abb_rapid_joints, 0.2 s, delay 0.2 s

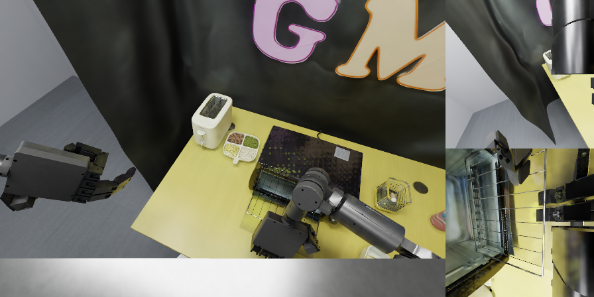R joints 123 -105 40 58 47 -92 70, 259 -224 78, 74 -33 -59, 4 -85 52, 46, tips -107 -45 147, -119 -89 151, -98 -109 153, -52 -80 41, -34 -101 42. L joints -102 -63 -128 111 -90 -132 -45, 354 402 364, 90 29 -33, 29 -96 -4, 163, tips -105 6 160, -199 182 118, -177 207 118, -47 84 40, -29 104 40. Torso joints 30. Base. Camera 36 0 850, 59 0 -81, 0 -100 0
T_ROB_R: MoveAbsJ [123.2,-104.9,39.5,58.4,46.7,-92.0,69.8], vmax, fine, tool0;
T_ROB_R: g_MoveTo 46.0;
T_ROB_R: Set_thumb [-107.0,-45.0,146.8];
T_ROB_R: Set_index [-118.8,-89.1,151.1];
T_ROB_R: Set_middle [-97.5,-109.1,153.4];
T_ROB_R: Set_ring [-51.6,-80.0,40.7];
T_ROB_R: Set_little [-34.4,-101.0,42.0];
T_ROB_L: MoveAbsJ [-101.7,-62.8,-127.9,111.3,-89.6,-132.0,-44.5], vmax, fine, tool0;
T_ROB_L: g_MoveTo 163.0;
T_ROB_L: Set_thumb [-105.0,6.0,160.2];
T_ROB_L: Set_index [-199.1,182.1,118.1];
T_ROB_L: Set_middle [-177.4,207.1,118.4];
T_ROB_L: Set_ring [-47.0,83.9,40.0];
T_ROB_L: Set_little [-28.7,103.7,40.2];
Set_torso [29.7];
Set_base [0.0,0.0,0.0];

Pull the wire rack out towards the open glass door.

T_ROB_R: MoveAbsJ [120.6,-104.9,38.9,61.6,45.1,-92.2,71.7], vmax, fine, tool0;
T_ROB_R: g_MoveTo 44.7;
T_ROB_R: Set_thumb [-107.0,-45.2,146.7];
T_ROB_R: Set_index [-118.7,-88.9,150.9];
T_ROB_R: Set_middle [-97.2,-108.7,152.9];
T_ROB_R: Set_ring [-51.7,-80.1,40.7];
T_ROB_R: Set_little [-34.6,-101.2,41.5];
T_ROB_L: g_MoveTo 162.2;
T_ROB_L: Set_thumb [-105.0,5.9,160.2];
T_ROB_L: Set_ring [-47.0,83.8,40.0];
T_ROB_L: Set_little [-28.9,103.8,39.9];
Set_base [-0.1,0.0,0.0];
